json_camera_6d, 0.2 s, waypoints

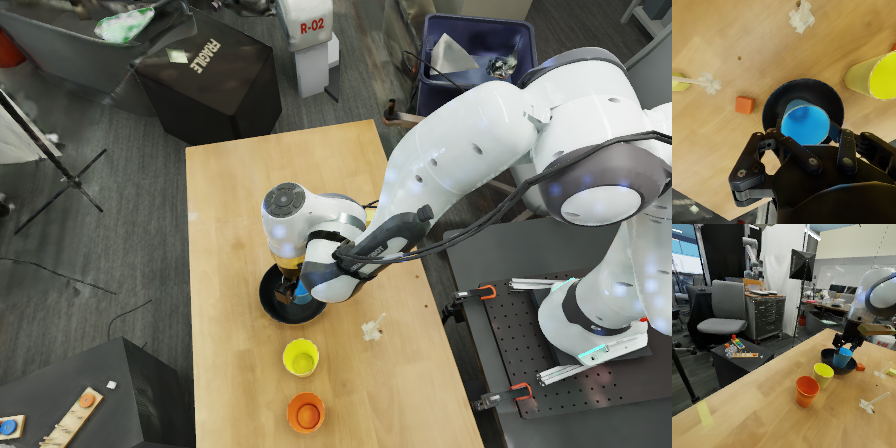R -84 134 967, 0 51 86, -42 78 -46, 77. Camera 1006, 0 -50 -86
{"arm": {"position": [-0.084, 0.134, 0.967], "rotation": [0.909, 0.360, -0.212, -0.418, 0.782, -0.463], "gripper": 0.077}}

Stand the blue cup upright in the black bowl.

{"arm": {"position": [-0.096, 0.142, 0.982], "rotation": [0.904, 0.370, -0.213, -0.427, 0.781, -0.456], "gripper": 0.038}}
